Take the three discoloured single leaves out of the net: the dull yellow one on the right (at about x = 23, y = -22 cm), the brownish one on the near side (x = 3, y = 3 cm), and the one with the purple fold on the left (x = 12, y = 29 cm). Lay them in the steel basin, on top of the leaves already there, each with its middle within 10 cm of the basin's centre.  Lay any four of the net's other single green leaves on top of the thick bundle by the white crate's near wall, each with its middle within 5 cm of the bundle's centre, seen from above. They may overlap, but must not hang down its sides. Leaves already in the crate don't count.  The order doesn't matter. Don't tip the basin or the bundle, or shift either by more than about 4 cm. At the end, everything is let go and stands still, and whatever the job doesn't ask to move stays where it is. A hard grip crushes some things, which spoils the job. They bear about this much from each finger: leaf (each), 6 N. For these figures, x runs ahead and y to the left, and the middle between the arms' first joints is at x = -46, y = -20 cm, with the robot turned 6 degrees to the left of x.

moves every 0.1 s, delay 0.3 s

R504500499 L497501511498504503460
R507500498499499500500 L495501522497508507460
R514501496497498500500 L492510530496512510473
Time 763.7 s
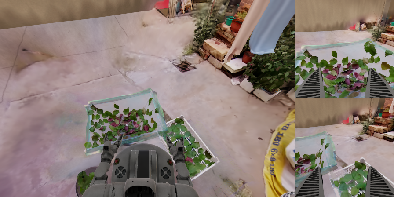C550 R554775378501540592600506497119e538758217 L436771377499534594600494503119e421757219

R520501495495498499500 L488523531495514512500
R527501495494497499500 L481536532494515514500
R531500494494496499500 L477545532493516515500
R535500493493496499500 L472546533492515515500
R538500493492495499500 L468546532492514516500
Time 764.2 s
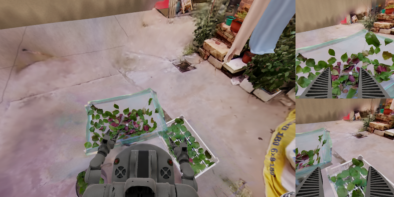C550 R563777375498547588600504500119e544762223 L430782389510543590598511483073e405760236

R542501493492495499500 L464543533492513516500
R545502492491495498500e566497522 L462542533491512516500
R547503491490494498500e570485513 L457536536490511517500
R549503490490494497500 L453531538489510518500
R549504489490494498500 L450519541489507520500
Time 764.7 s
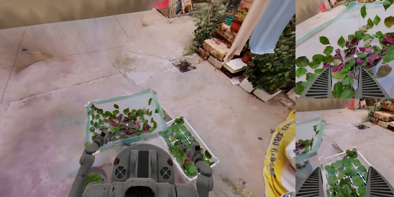C550 R586780369492561579600503508119e569766237 L413811404518563575583531454073e381748263

R548506487489494498500 L448508543488505520500
R546506488490494498500 L452493542488501520500
R543505489490495498500 L456480542490497521500
R540505489491496498500 L469472536491495521500
R538504490492496497500e530460497 L478469531491494520500
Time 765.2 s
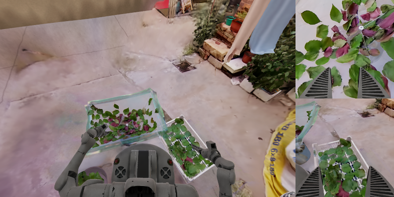C550 R610782363486574566599503517119e596752239 L392825418500585553564541435073e378733297

R532504492493496498500e525464498 L487472526491493519500
R527505492493496498500 L491477521492492519500
R517502494496497499500 L494486516493492516500
R513501497498499499500 L494495512494492514500
R506500498 L497497508497495508500
